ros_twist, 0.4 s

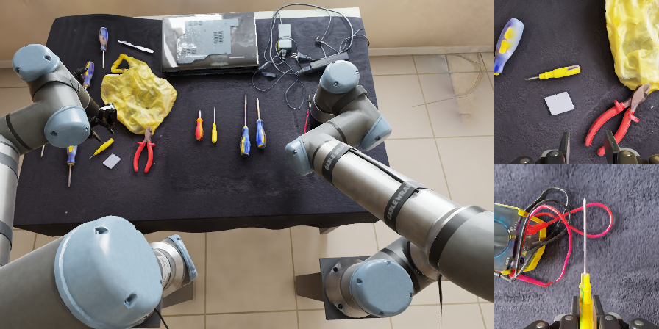R 424 -229 76, 0 0 -100, -100 -8 0, 15. L 427 369 153, 0 0 -100, 53 -85 0, 36. Camera 23 -15 953, 35 -1 -94, -4 -100 0

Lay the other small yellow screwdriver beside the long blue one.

right_twist: {linear: {x: 0.037, y: 0.068, z: 0.003}, angular: {x: 0.00, y: 0.00, z: 0.45}}
right_gripper: {position: 0.000}
left_twist: {linear: {x: 0.000, y: 0.000, z: 0.000}, angular: {x: 0.00, y: 0.00, z: 0.00}}
left_gripper: {position: 0.036}
